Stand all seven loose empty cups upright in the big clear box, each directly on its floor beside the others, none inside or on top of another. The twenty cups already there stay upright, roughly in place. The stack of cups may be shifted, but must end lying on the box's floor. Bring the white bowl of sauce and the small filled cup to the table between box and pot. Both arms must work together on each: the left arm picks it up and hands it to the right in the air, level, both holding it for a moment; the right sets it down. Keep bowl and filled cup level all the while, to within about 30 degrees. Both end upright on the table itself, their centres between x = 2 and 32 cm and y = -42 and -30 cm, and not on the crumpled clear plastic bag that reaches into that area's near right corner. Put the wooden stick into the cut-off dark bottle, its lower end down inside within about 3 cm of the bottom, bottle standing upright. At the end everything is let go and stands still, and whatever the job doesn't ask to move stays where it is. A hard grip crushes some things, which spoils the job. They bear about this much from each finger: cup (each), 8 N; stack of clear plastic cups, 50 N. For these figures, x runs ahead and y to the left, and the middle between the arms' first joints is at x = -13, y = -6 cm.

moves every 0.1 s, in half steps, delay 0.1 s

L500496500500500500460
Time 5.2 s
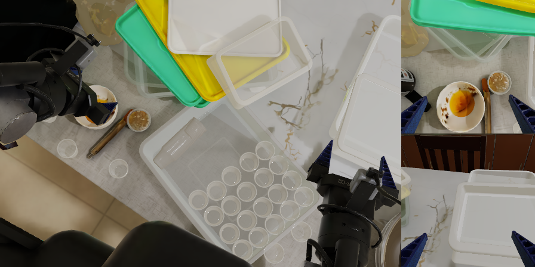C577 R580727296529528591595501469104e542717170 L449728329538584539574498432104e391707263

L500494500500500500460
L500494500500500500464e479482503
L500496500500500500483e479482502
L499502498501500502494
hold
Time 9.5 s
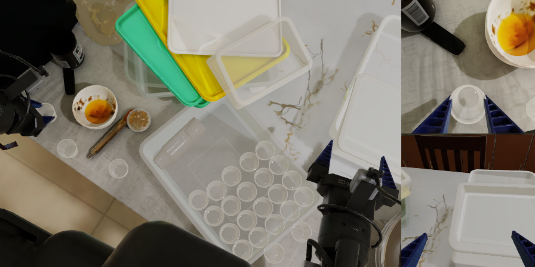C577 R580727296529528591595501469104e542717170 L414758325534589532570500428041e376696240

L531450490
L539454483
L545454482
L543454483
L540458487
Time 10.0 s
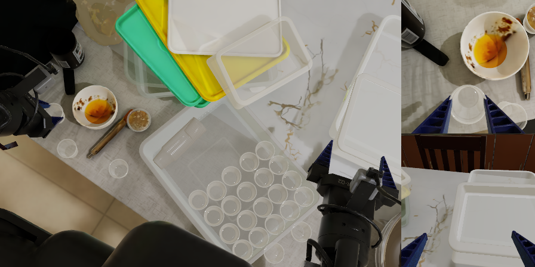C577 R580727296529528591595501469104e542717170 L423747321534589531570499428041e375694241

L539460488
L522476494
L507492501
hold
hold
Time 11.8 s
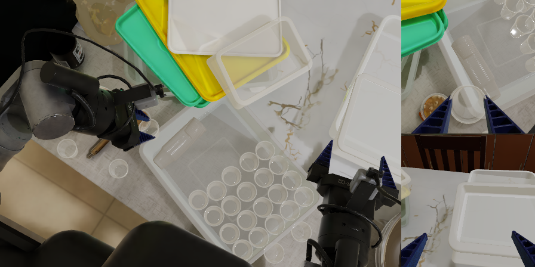C577 R580727296529528591595501469104e542717170 L480738307556583501521487403041e395705271

L603474436508554503500e581490578
L585478438512550505500e576484570
L565482446512546507500e572478561
L549486454512540507500e562476550
L534490465511532508500e552476539
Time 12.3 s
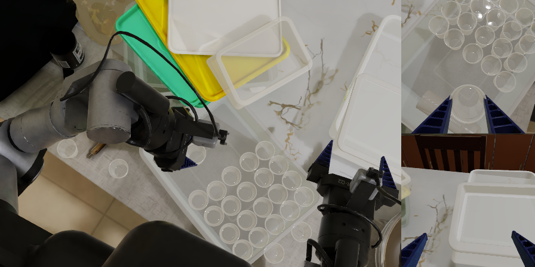C577 R580727296529528591595501469104e542717170 L502733292549586485477496403041e413702289

L523494473508524507500e541480529
L513496485506514504500e524488517
L505500493503506501500e510496506
hold
hold
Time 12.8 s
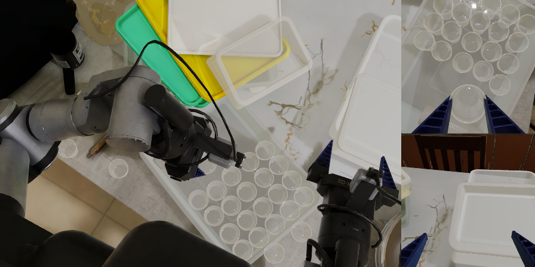C577 R580727296529528591595501469104e542717170 L506732287543589483463500407041e420699294

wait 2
L505530502e497512488
L508598503497500499500e482540458
L497658495e471558432
L484644486495498504500e474548437
L485570487e487522469
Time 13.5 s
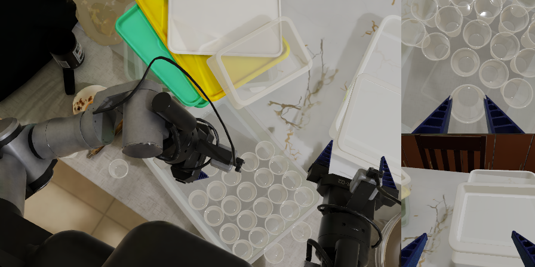C577 R580727296529528591595501469104e542717170 L507752288544588483462501407041e418706287

L496516495
hold
hold
hold
L500500500500500500507
L500500500500500500507
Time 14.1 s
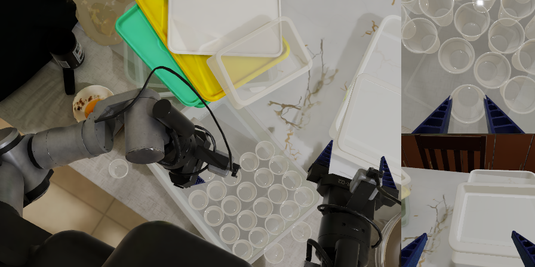C577 R580727296529528591595501469104e542717170 L506758287543588482463500407042e416708283

L500500500500500500505
hold
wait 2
L496480500
L493458499
L478452500
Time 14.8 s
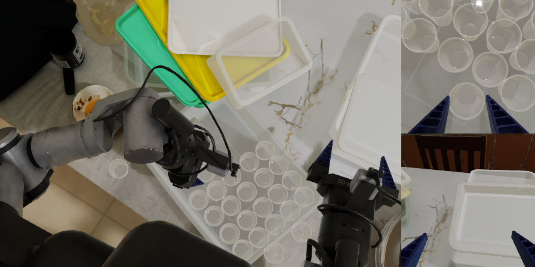C577 R580727296529528591595501469104e542717170 L505755286543588482463499407047e415707284

L463456498
L454462496
L454464493e452466515
L454464493e449460518
L455464495
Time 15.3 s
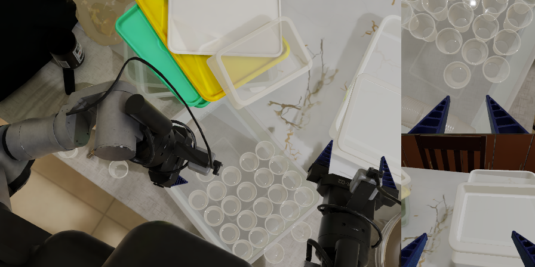C577 R580727296529528591595501469104e542717170 L495745286543588482463499407047e407702286

L460466495502500499507
L462470496501500502507
L479482497e477476507
L493494499e487484506
hold
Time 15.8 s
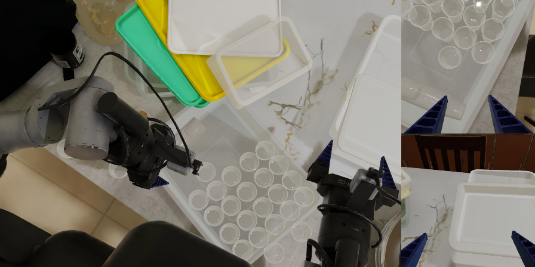C577 R580727296529528591595501469104e542717170 L487738285543589483463500407053e399696287

hold
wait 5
L501500502499498498500e495504494
L499500507497494495500e490512480
L494502516495488489500e481524460
L486504527493480486500e474534442
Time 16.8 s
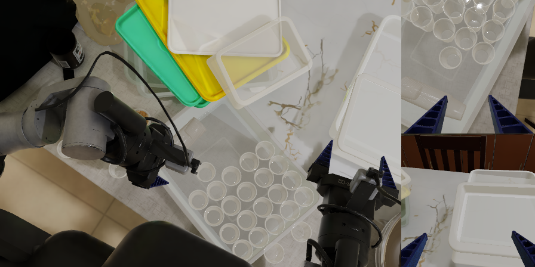C577 R580727296529528591595501469104e542717170 L487738286546587483465500406053e397697284

L471510536491470487500e468536422
L451518546492464488500e463534407
L424528553494458492500e461528392
L396536555496452495500e460518382
L368542549496450502500e463506375
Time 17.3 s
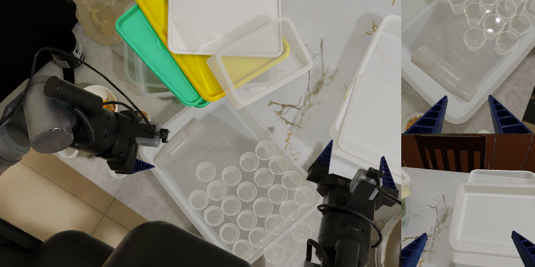C577 R580727296529528591595501469104e542717170 L476741296559581493492497400053e389704263

L345544538498450510500e468494375
L333542522498454514500e473484382
L335536505499458516500e480476392
L350528493500464518500e486474409
L378518488499474516500e493476430
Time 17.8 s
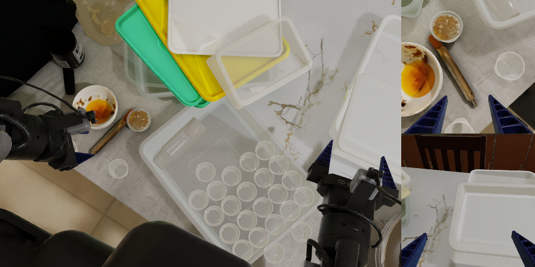C577 R580727296529528591595501469104e542717170 L438751303549586514531498405053e382703235

L424510490500484509500e496484460
L468504493500492504500e499494480
L492502497
L496502500
L496502500
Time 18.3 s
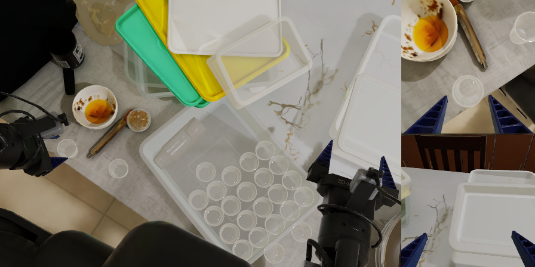C577 R580727296529528591595501469104e542717170 L425753301543588519541500409053e381700227

L497502499
L497502499
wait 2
L504514503e505506502
L515538508e513516505
L524542508e517518507
L517522503e509510505
L505504502
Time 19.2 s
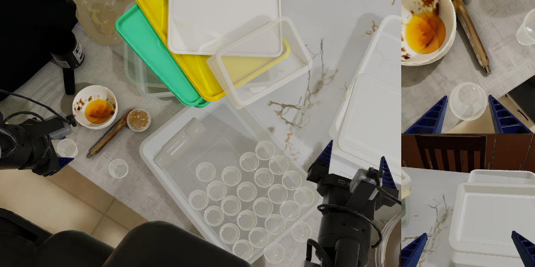C577 R580727296529528591595501469104e542717170 L427759302542589519541500409053e383702227

hold
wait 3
L501500502500500500494
L501500502500500500494
L502500499500500500488
L502500499500500500489
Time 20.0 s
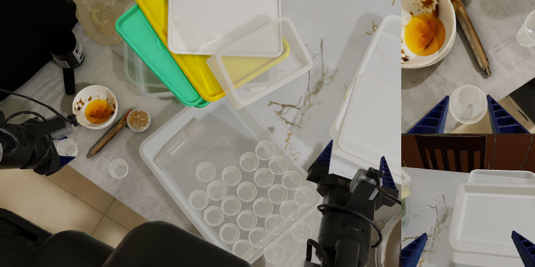C577 R580727296529528591595501469104e542717170 L428759303542589519541500409047e384702228

L500500500500500500493
hold
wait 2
L508482503
L515464504
L529458510502502499507
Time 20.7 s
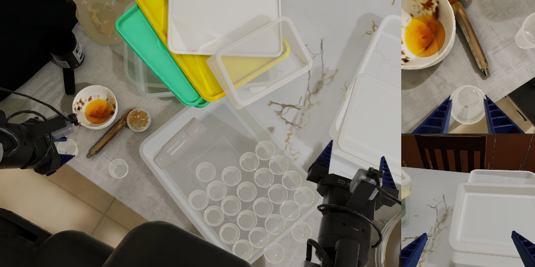C577 R580727296529528591595501469104e542717170 L429757303542589519541500409041e383703229

L540462514
L547464515
L546464513
L545464514e484488554
L545464514e480482559
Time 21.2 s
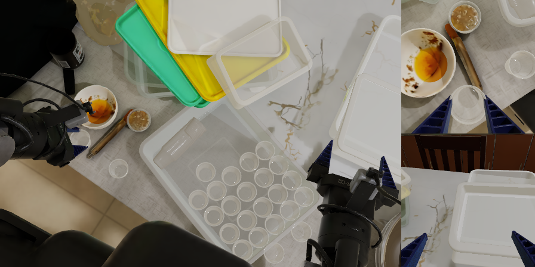C577 R580727296529528591595501469104e542717170 L439748306542589519542500409041e383704238

L543468510
L540470509
L522484505
L507494501e490488512
Le489488505
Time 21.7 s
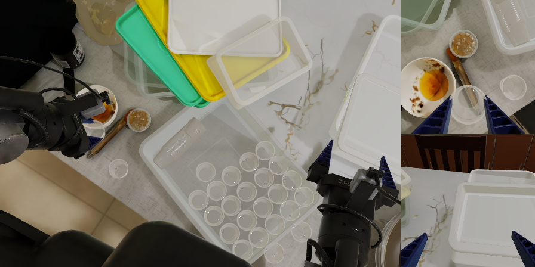C577 R580727296529528591595501469104e542717170 L447741309543588519541500409041e381702249

hold
hold
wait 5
L507500501e504502507
L529502504498502496500e511508522
L560498509496504491500e522514540
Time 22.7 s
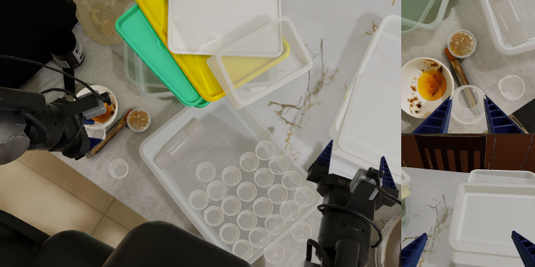C577 R580727296529528591595501469104e542717170 L448741308543588518540499408041e381701251

L587496509495504489500e533518559
L608494507495506489500e544520572
L621492501495510489500e554516583
L628488498496512493500e562510590
L625486492498512496500e570500593
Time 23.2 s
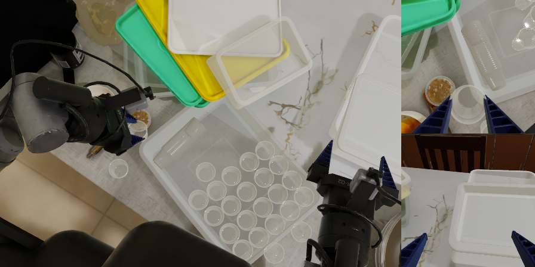C577 R580727296529528591595501469104e542717170 L473740308551585511535491407041e391705267

L618486487500512500500e573490591
L607488486502512504500e574480586
L594488487505510506500e573472580
L578490491509508509500e567466569
L562492494511508508500e559466558
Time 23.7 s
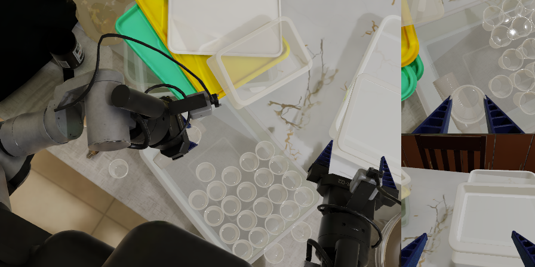C577 R580727296529528591595501469104e542717170 L500738304550587507527492404041e408701288

L547494499511506508500e549468545
L532496502510502506500e536472533
L520496504506502504500e522482518
L509498505e508492507
L504498505
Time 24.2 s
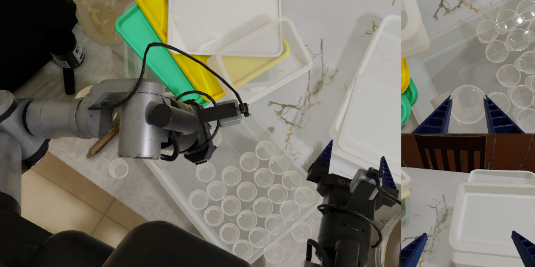C577 R580727296529528591595501469104e542717170 L509737303545589511524500403041e418695297

hold
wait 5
L504542503499498498500e493520481
L503624505e481556447
L488652495e478562437
L483590488496498506500e487532464
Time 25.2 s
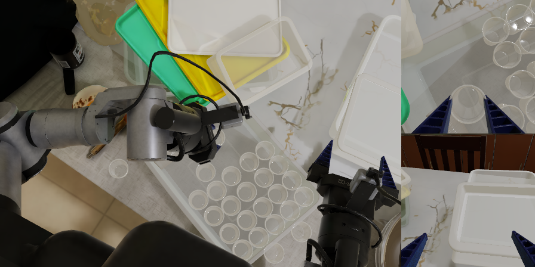C577 R580727296529528591595501469104e542717170 L511751305547588512524500403041e417700292

L494522496
hold
hold
hold
L498500501500498500514
L498500501500500500507
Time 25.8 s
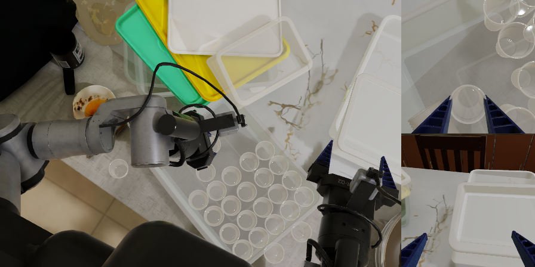C577 R580727296529528591595501469104e542717170 L509758304545589511525500403043e416704288

hold
hold
hold
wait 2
L496478500
L494456501
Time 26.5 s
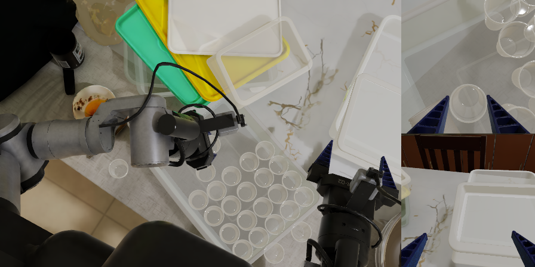C577 R580727296529528591595501469104e542717170 L509757304545589511525500403048e415703289

L474438506
L455432509
L444432509
L444434508
L443434510
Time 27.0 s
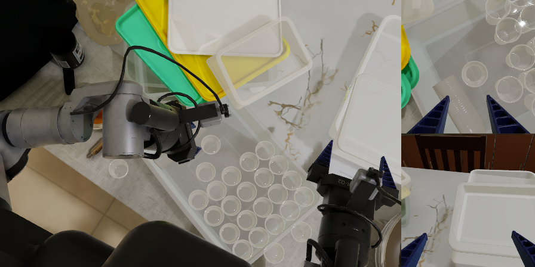C577 R580727296529528591595501469104e542717170 L499742305545589511524499403048e408696292

L443434510
L454446507502498499506
L465458506502498499506
L481478503e479474502
L493494504e490484503
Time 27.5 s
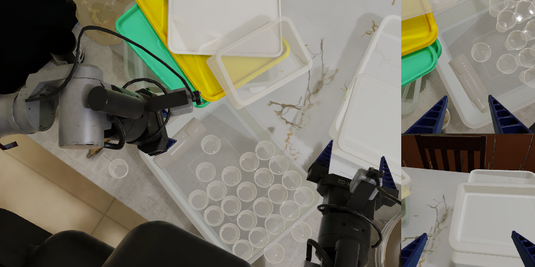C577 R580727296529528591595501469104e542717170 L487729306545589511525500403053e397688293

hold
hold
hold
L496504497e495500498
L486518494498506501500e478498486
L468534489497510499500e456494470
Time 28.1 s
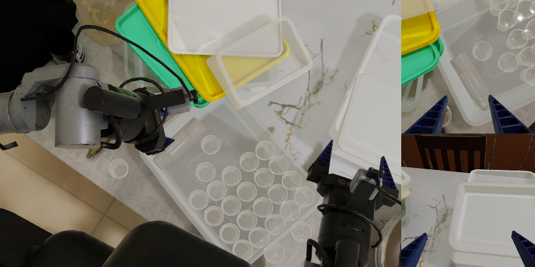C577 R580727296529528591595501469104e542717170 L486729306545589511524500403053e394686292

L451548486496512500500e438488455
L436558478496516500500e431480445
L429560473496518502500e428468439
L422560467498516501500e433456441
L422554464500518500500e439448443
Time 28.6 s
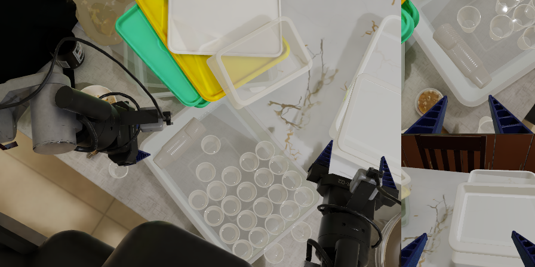C577 R580727296529528591595501469104e542717170 L473742301547588502508498400053e380680280

L424548459501518502500e451444450
L435538463501518502500e463444460
L445530465501516502500e473450473
L456522475501512502500e481460480
L472514483501506502500e489476487
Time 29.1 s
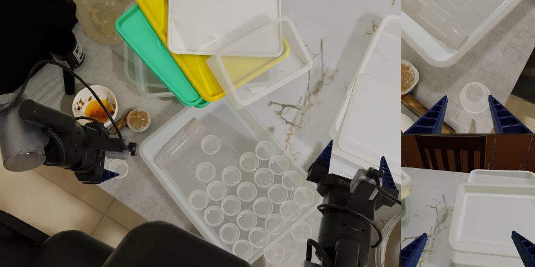C577 R580727296529528591595501469104e542717170 L457752291547588496491500400053e369667270

L489504496e496490495
hold
hold
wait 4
L504514500e504520498
L519538497e512558497
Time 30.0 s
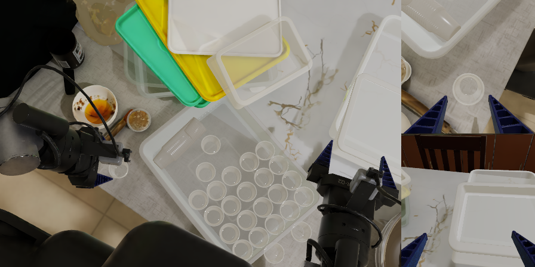C577 R580727296529528591595501469104e542717170 L454753290546589495489500401053e368665269

L525546492e516568497
L515524495e511536499
L504506498
hold
hold
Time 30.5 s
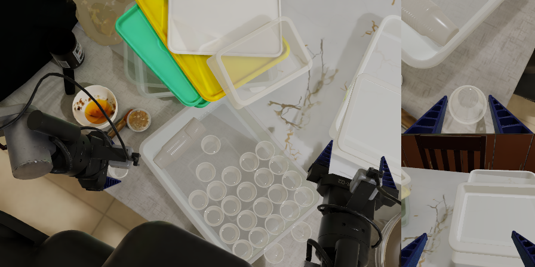C577 R580727296529528591595501469104e542717170 L458759289546589495490500401053e370674268

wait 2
L500502500500500500494
L500502500500500500494
L499500498500500500488
L500500500500500500489
L500500500500500500493
hold
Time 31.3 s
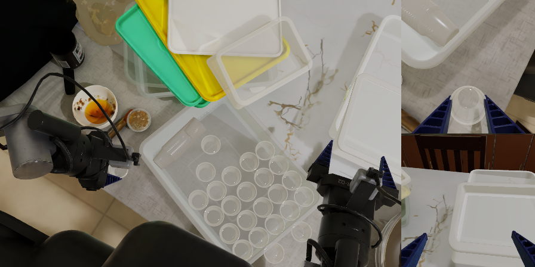C577 R580727296529528591595501469104e542717170 L458759289546589495490500401041e370674268

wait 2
L507472501
L515444504
L533418508
L545408509
L543418510
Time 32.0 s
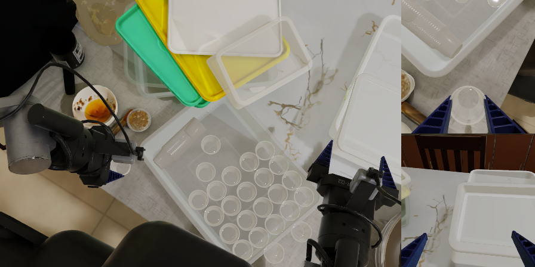C577 R580727296529528591595501469104e542717170 L462747290546589495491499400041e371670272

L536432509
L518462505
L506486504
hold
hold
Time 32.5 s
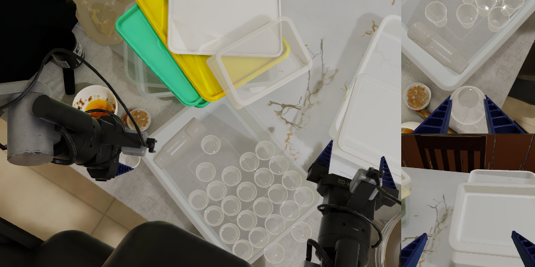C577 R580727296529528591595501469104e542717170 L467736291546589496490500401041e374668279

hold
L507502505e504510505
L523510520499498498500e517538512
L548520534499496494500e537568522
L573526536499498494500e561584533
L593530526498504496500e587588546
L605528511498510501500e606578553
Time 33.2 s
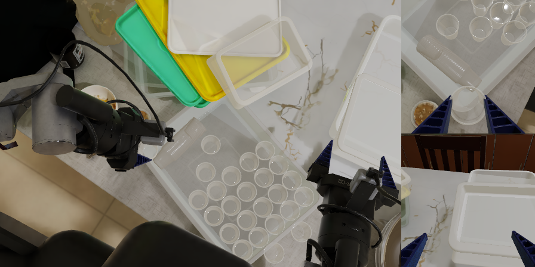C577 R580727296529528591595501469104e542717170 L479741297549587495490500400041e383681284

L604524498499514503500e611560550
L587516491502516504500e597538539
L554510492503510505500e565520524
L521504497e528506511
L504502500
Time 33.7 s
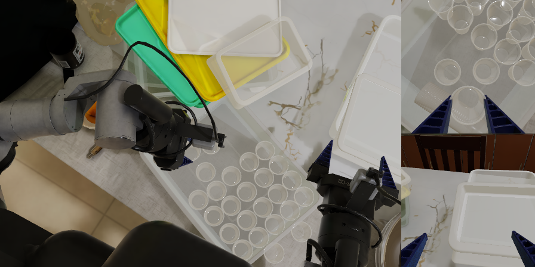C577 R580727296529528591595501469104e542717170 L499745296546589491481500402041e405693293

hold
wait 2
L502526504e498510492
L501574502e495526476
L496590493e492530470
L493552490e496518482
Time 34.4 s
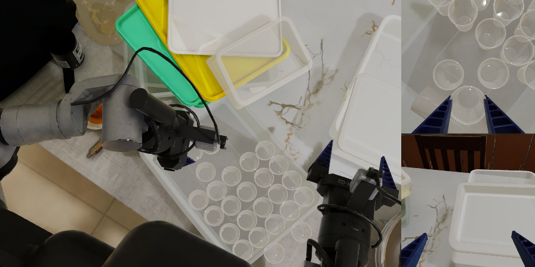C577 R580727296529528591595501469104e542717170 L499754297546589492480501402041e405696292

L498512496
hold
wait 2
L500500500499500498507
L500500500499500498507
L500500500500500500505
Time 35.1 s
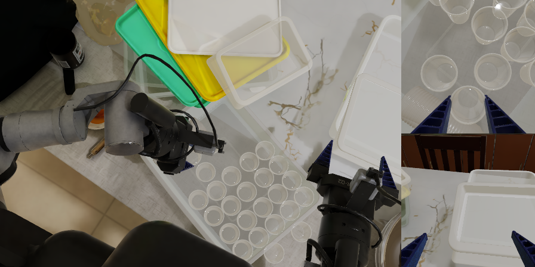C577 R580727296529528591595501469104e542717170 L499758296546588491481500402044e405698290

hold
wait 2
L492476502
L486452503
L472442507
L458448509
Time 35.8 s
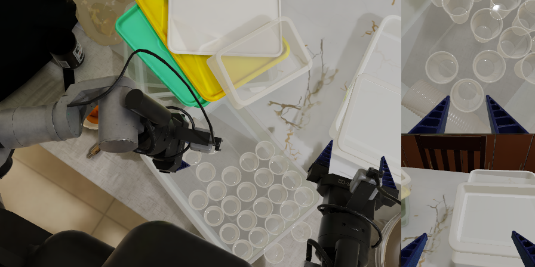C577 R580727296529528591595501469104e542717170 L496752297545589491481500402047e402695291

L447454510
L449456509
L453458509500500500494
L457460508500500500494
L476478505500500500488
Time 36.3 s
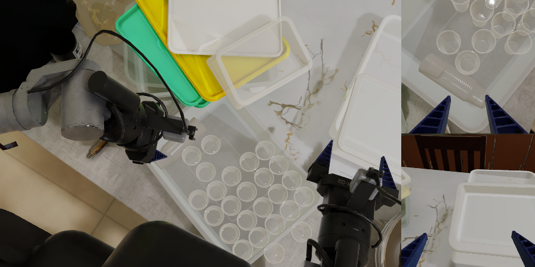C577 R580727296529528591595501469104e542717170 L484740299545589491481500402044e392685290

L494494501502500499490
L501500497500500500494
hold
hold
hold
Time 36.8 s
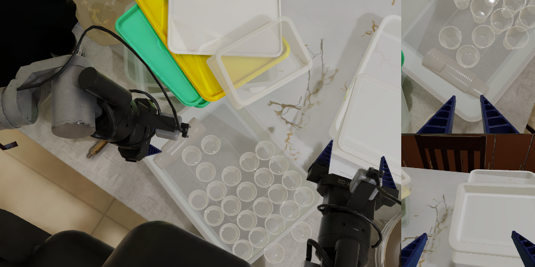C577 R580727296529528591595501469104e542717170 L482738300545589491481500402033e389683289

hold
L498502505497498499500e496502495
L492506520493488495500e488508484
L479510544489474492500e478516469
L461516566486460489500e471522454
L438522584483450488500e465522442
L409528591483444488500e460518433
